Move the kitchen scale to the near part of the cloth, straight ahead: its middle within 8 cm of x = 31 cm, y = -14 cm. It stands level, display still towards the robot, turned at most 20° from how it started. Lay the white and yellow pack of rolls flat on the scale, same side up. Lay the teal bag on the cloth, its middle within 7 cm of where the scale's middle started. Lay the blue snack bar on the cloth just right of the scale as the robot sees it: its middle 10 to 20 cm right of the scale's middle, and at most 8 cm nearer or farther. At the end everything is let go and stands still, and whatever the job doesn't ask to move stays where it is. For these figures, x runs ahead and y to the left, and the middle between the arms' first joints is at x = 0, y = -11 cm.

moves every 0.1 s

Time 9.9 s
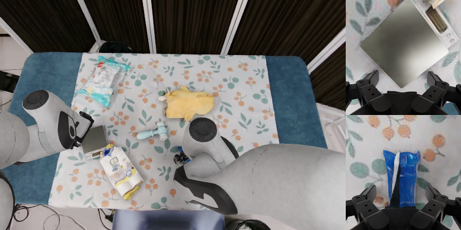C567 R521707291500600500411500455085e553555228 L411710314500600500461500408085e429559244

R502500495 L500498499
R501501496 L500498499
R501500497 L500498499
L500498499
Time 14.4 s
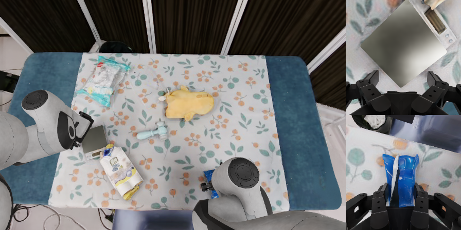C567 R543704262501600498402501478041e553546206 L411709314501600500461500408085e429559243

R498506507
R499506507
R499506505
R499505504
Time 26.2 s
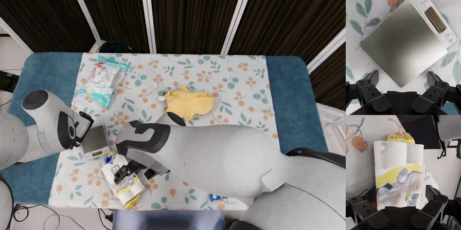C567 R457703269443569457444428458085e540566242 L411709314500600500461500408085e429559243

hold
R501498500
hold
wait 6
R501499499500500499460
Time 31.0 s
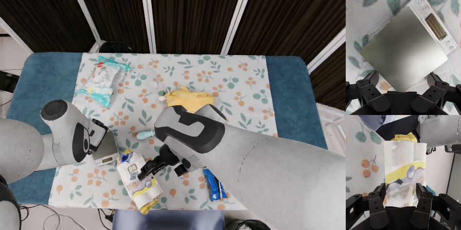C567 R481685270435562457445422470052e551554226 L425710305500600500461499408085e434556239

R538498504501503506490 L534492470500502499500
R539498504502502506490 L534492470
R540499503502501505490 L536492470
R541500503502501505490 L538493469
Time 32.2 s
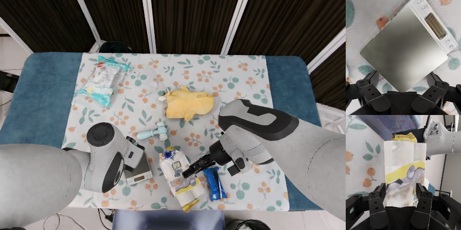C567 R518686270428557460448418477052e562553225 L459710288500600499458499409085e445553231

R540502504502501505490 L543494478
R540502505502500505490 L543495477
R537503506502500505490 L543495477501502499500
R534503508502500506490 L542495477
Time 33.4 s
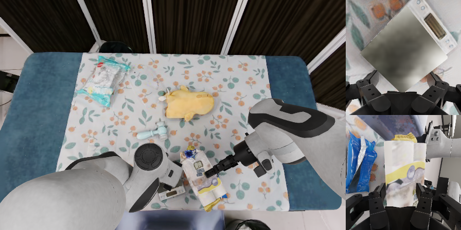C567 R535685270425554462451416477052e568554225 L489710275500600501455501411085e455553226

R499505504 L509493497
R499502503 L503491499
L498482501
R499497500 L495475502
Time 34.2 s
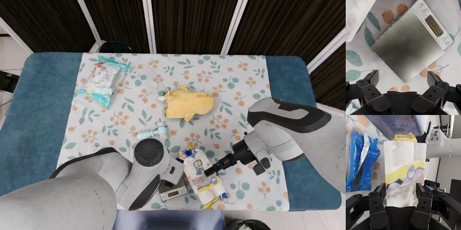C567 R534687272424553461453415477052e569555228 L490702276501600501456501410085e450550220

R500497499 L491481497
R500497499 L491483495
R500497499 L491484495
R500497499 L490484495
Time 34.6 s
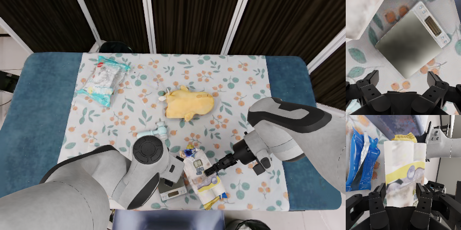C567 R535687272424553462453415476052e569555228 L490699277501600501457501410085e448548217

R500498498 L490483495
R499499498 L490486495
R499500497 L491489494
R499500498 L491492494
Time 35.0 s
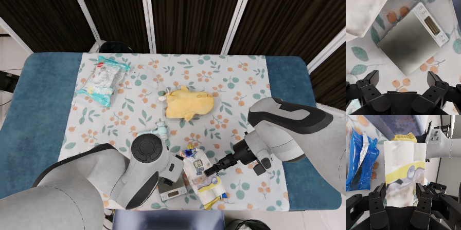C567 R535686271424553462453415476052e569555227 L489697277501600501457501410085e446547216

L492493493
L492494494
L492494494
L493494495
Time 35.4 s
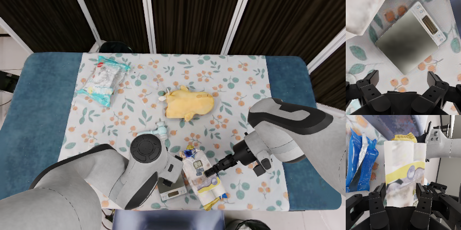C567 R534686271424553462453415476051e569554227 L489697277500600500457501410085e446547215

L495495496
L497496498
hold
hold
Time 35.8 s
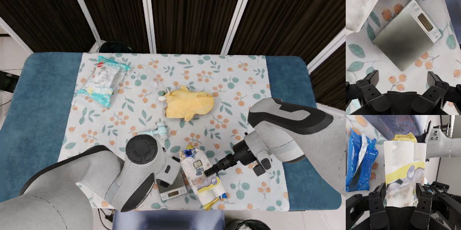C567 R534686271424553462453415476051e569554227 L487695276501600501455501411085e444546212

L502502500
L502503500
L502503500
L502503500
L502503501
L501503501
L501503501
L501503501
L493501507500496500500
L484500514501493499500
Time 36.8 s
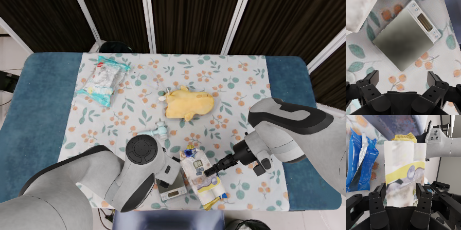C567 R534686271424553462452415477051e569554227 L486695276501600501456501410085e443546212

L473497522502488498500
L466495528503484496500
L465494529504483496500
R491501500 L464492529505482495500
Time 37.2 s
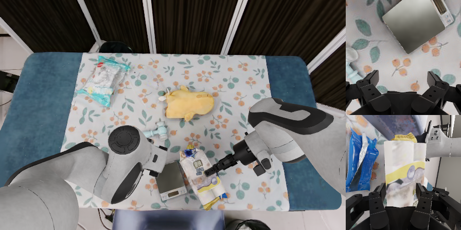C567 R534686271424553462452415477051e568554227 L476694283502600503468503405085e441546214

R483501500 L465491529505482495500
R477501500 L467490527505483494500
R465502499 L467490526505483494500
R457502498 L467489527505483495500
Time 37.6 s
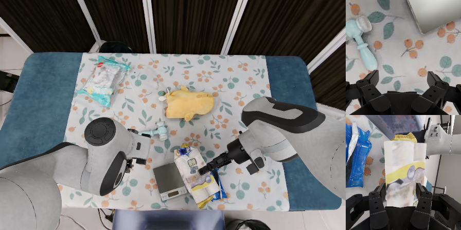C567 R528686273424553463453415477051e567554227 L466693291505600507485508401085e439546215

R451502497 L466488528505483495500
R464502496 L477490522504488496500
R466504496 L476489524504488496500
R467506497 L474488527505486495500
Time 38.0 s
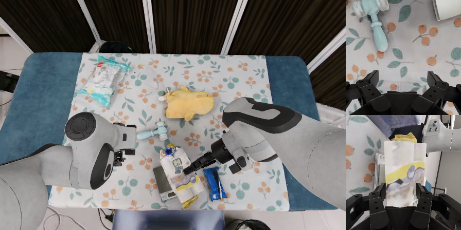C567 R516687273424553462452415476051e563554228 L457691297507599511500511401085e437546215

R466507498 L471488530505485495500
R472512497 L467489531505485495500
R480516497 L469491529504486496500
R487519497 L473493527504488497500
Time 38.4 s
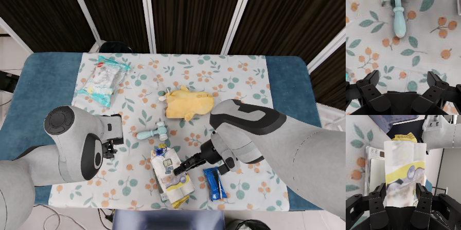C567 R508688273425554463451416476051e560555228 L448688304509598516515514402085e435546216

R492520498 L478495524504490498500
R493520499 L483497521503492498500
R494516500 L489499517502494499500
R494516500 L490500515502495499500
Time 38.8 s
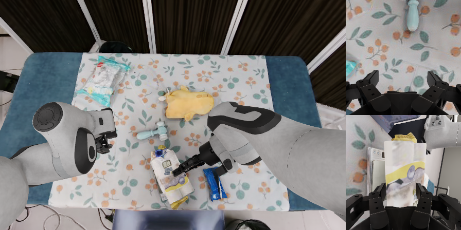C567 R508691272425555463450416477051e560556230 L443687308510598518522516404085e435546216

R494516501 L491500515502495499500
R493517502500499503490 L490500515502495499500
R493518502500498503490 L490500515502496499500
R493518502501498503490 L489499515502496499500
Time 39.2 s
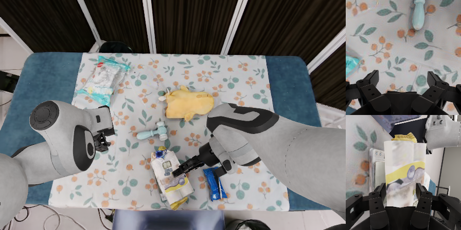C567 R508693272425555463449416479051e561557232 L441687310510598519526516405085e435547217

R493519503501498503490 L489499515502496499500
R493516504501498504490 L491499513502496499500
R493514504501498504490 L494500512501497500500
R494511504502498504490 L496500510
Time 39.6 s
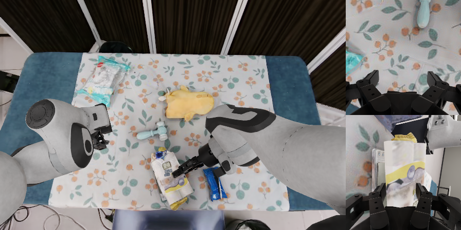C567 R508695272425555463449416479051e561558234 L439686311510597520529517406085e435547218

R494510504502498504490 L497501509
R494509504502498504490 L497501508
R494509504502498504490 L497501508
R495508503501498503490 L498500508
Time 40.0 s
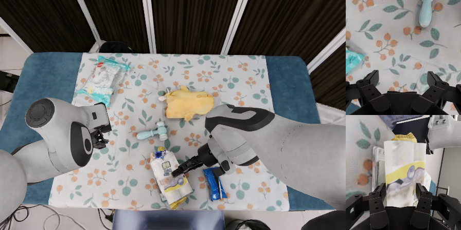C567 R507696272425554463451416477051e561559235 L438686312510597521529517406085e435547219

R496507502 L500500506
R498504502 L502500503
L503500501
R501498501 L503500499
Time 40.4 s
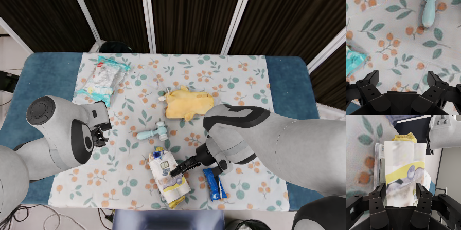C567 R505698273424553462453415477051e561561238 L438686314509597521529517406085e435547220

R502497500 L502500499
R502496499
R502496498
R502497498
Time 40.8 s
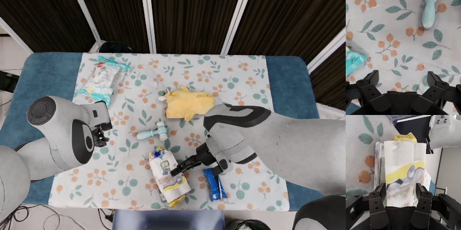C567 R506698273424553462453415477051e562561238 L439686314510597521530517406085e436547220

R502497498
R501497497
R501497497
R501497497
R501497497
R501497497
R501498497
R501498497
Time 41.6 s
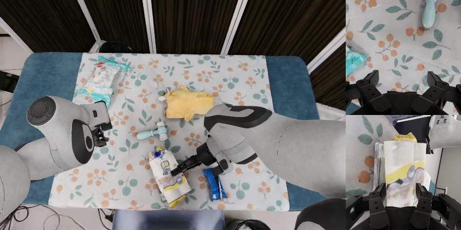C567 R506697273424553462453415476051e562560237 L439686314510597521530517406085e436547220

R501499498
hold
hold
hold
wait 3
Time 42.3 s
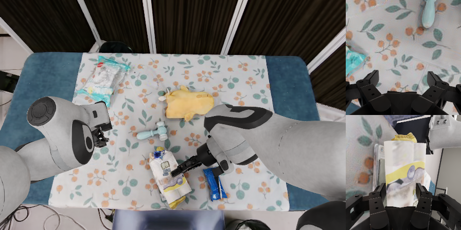C567 R506697273424553462452415476051e562560237 L439687314510597521530517406085e436547220

R500500500499500500514 L498499502500497497460
R500499500499500500509 L496500504500493494460
R500499500499500500509 L493501508499488491460
R500498501 L490502513498485488471
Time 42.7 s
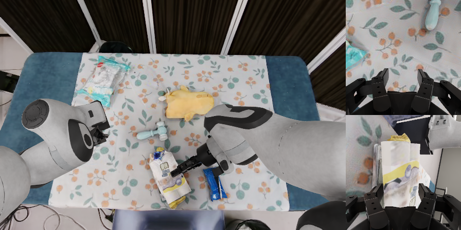C567 R506697272424553462453415476061e562560237 L437687313514597522541515410047e435548220

R507497505 L488503518497483486486
R514496508 L487504522497482484500
R519485511 L487505524497481484500
R521476512 L488505525497481484500
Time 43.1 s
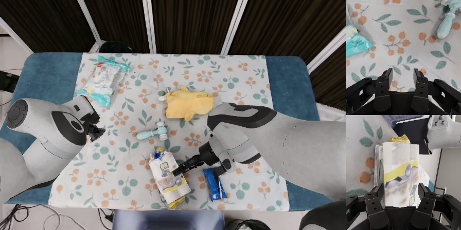C567 R508695273423552462453415477060e562559235 L433687316523594524561505421038e435549223

R521465511 L490505523497483485500
R519457509 L492505522497485486500
R518455506 L493504521498487487500
R521462504505499490500 L492504521498485486500
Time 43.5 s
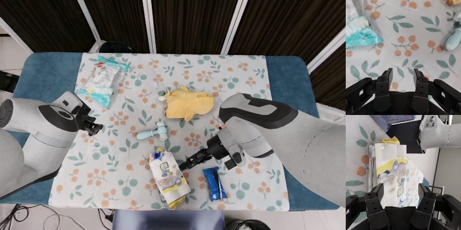C567 R513685276423551462454414477060e563555229 L430688320530592526573495432038e434550227

R524470501508499483500 L491503523498483485500
R529478498511500478500 L490503524498481484500
R532484496512500475500 L488504525497480483500
R534487495513500474500 L488504525497479482500
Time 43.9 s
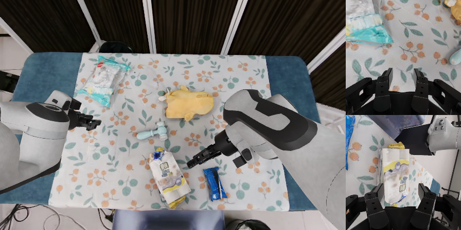C567 R522676277435568467439427470060e559548213 L427690324538587532584481450038e433552231

R535488495514500474500 L488504525497478482500
R535489496514500474500 L487503526497478482500
R535489496514501474500 L487503526497478482500
R535489497514501475500 L487502526497478482500
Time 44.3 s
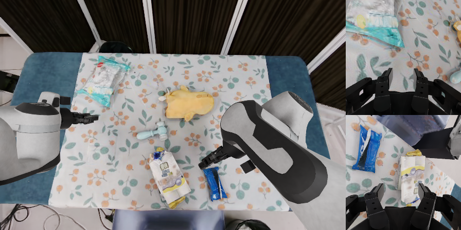C567 R532672277454585476423448463060e555545197 L423691328544581539589466471038e431554236

R534488498515500475500 L487502526498478482500
R534488498515500475500 L486502526498478481500
R535487498515500475500 L486502525498479481500
R536487498515500475500 L486502526498479481500
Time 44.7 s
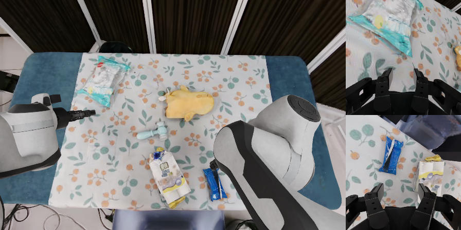C567 R542668276476596486414472457060e551545183 L420692332547575547586450493038e429556240

R537487499515500475500 L485502526498479482500
R532489499513501479500 L486502526498478482500
R527491500511501482500 L486502526498478482500
R518494500507500488500 L487501526498478481500
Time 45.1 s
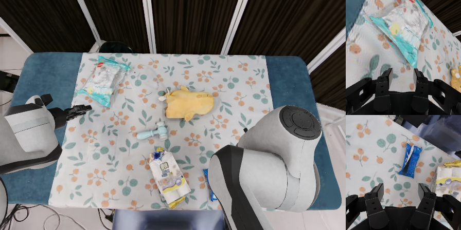C567 R550664276495600496411494456060e546546172 L416693337546569556576437515038e427559243

R511498501505500493500 L487501527499479481500
R506500502503500496500 L486501527499479481500
R504501503503500497500 L486501527499479481500
R504502504502500497500 L486501527499479481500
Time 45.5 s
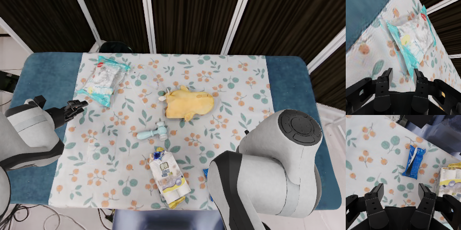C567 R552664275498600498410497456060e545547170 L411694341543563565559427533038e426561246

R503501504502500497500 L487501527499479481500
R502501503 L487501527499479481500
R501501502 L488501527500479481500
L490502527500481483500
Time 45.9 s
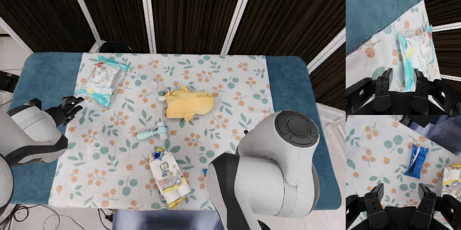C567 R552664276500600500410500456060e544547170 L408696345537559572537420547038e424563249

L491503526500483484500
L495507526501489489500
L498510526502494493500
L499511526502497496500
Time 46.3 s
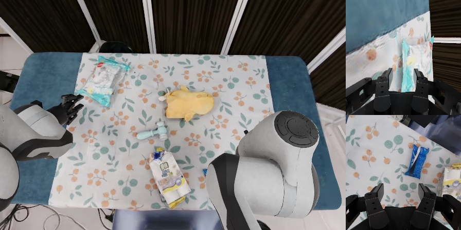C567 R552664276500600500410500456060e544547170 L407698349533557576524418551038e424566251

L500510524502499497500
L499507522502500497500
L499505520502500498500
L499503520502500498500
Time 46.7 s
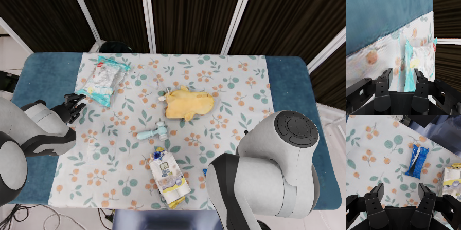C567 R552664276500600500410500456060e544547170 L408702351533557575524418552038e424569254

L500502519503500498500
L501502519503500498500
L501502519502500498500
L501501518502500498500
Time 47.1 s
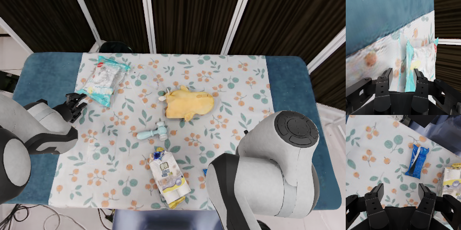C567 R552664276500600500410500456060e544547170 L408703353533557576523418552038e424570256

L500499516502500498500
L500499515502500498500
L500499515
L500499515
L500499515
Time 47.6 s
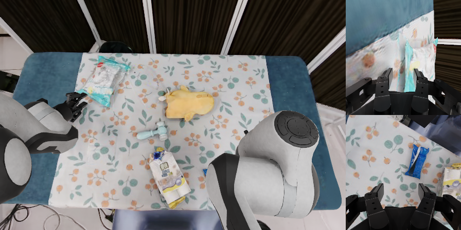C567 R552664276500600500410500456060e544547170 L408703354533556576523417551038e424571256

L499500513
L498500508
L498499503
L500500500500500500500
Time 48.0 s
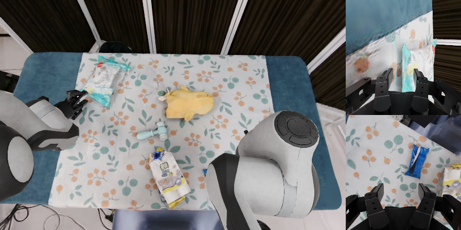C567 R552664276500600500410500456060e544547170 L408703357533555576522417551038e424572257

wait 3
L500498498
L500496498501501500500
L500496498
L500496498
L503496499
L506496500
L509496502
L511496503
L512497503
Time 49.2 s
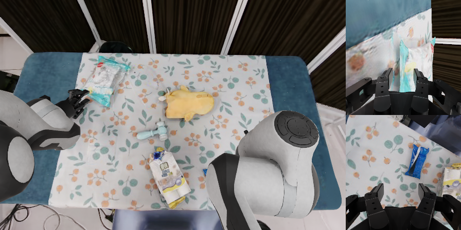C567 R552664276500600500410500456060e544547170 L411703358534555576522416550038e424572257

L512497503
L512498503
L512499503
L509499501
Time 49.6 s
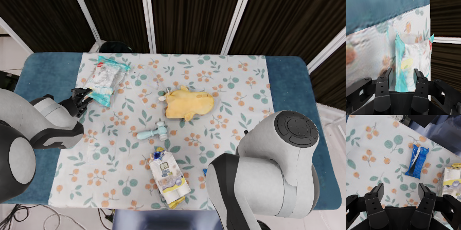C567 R552664276500600500410500456060e544547170 L414702359535554577520416550038e425572257

L508500501
L508500501
L506500501
L508500502
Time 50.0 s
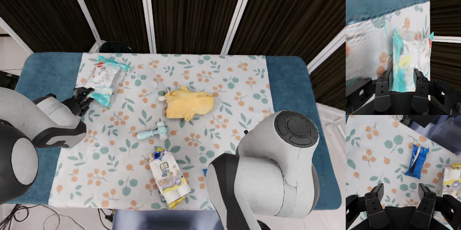C567 R552664276500600500410500456060e544547170 L416702360535554577520416550038e426572258

L508500502
L508500502
L506500501
L503499500
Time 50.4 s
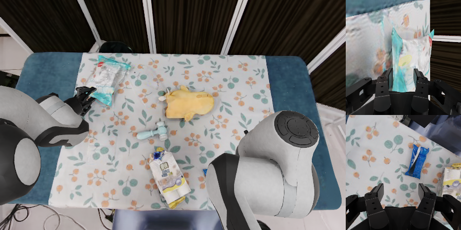C567 R552664276500600500410500456060e544547170 L418702360535554577520416550038e426572258

hold
hold
L501499498
L501499498
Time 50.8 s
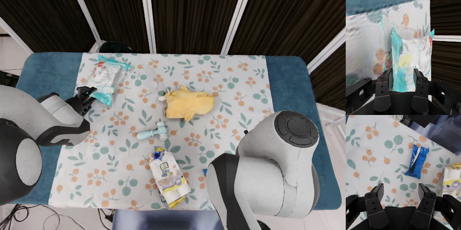C567 R552664276500600500410500456060e544547170 L418703360534555576522416550038e427572258

L500498498
L499498498
L498498498
L498498498
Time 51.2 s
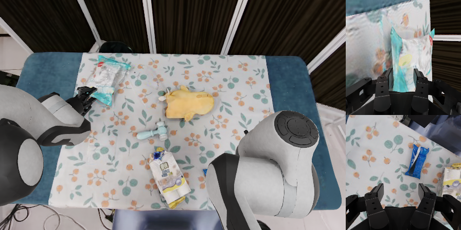C567 R552664276500600500410500456060e544547170 L418703360534555576523416550038e427572258

L499498498
L501498498
L502498499
L502498499
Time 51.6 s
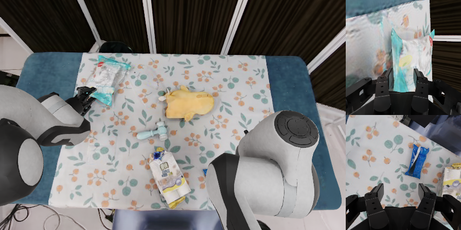C567 R552664276500600500410500456060e544547170 L418703360534555576523417550038e427572258

L501498499
L501498498
L500498498
L500498498
L500498498500499499462
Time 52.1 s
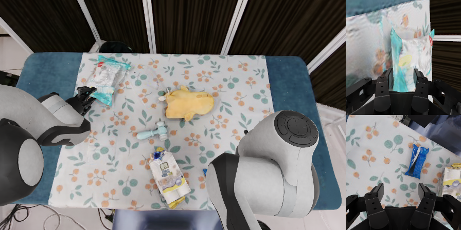C567 R552664276500600500410500456060e544547170 L418703360534555576523416550036e427572258

L500498498500500499462
L501499498500500499466
L501499499500500499480
L501501498500500499488
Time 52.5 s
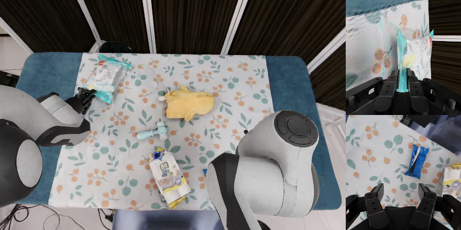C567 R552664276500600500410500456060e544547170 L418702360534555577522416550012e427572257

L500502499499500499488
L500502499500500500488
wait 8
L498497493500501500490
L497492485500503500490
L494492471500507499490
L493492458501511499490
